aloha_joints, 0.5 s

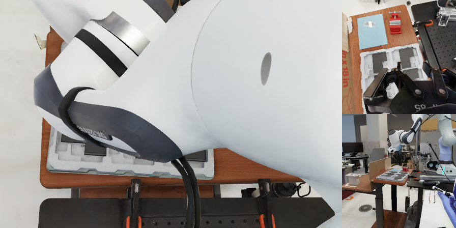R joints 13 12 7 -130 -33 118 -32, 454 58 157, -11 -53 -84, -97 25 -3, 58. Camera 148 200 851, 38 -19 -91, -9 -98 16
[0.220, 0.201, 0.129, -2.275, -0.579, 2.068, -0.563, 0.67]

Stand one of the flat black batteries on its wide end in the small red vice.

[0.242, 0.271, 0.137, -2.217, -0.651, 2.064, -0.616, 0.67]
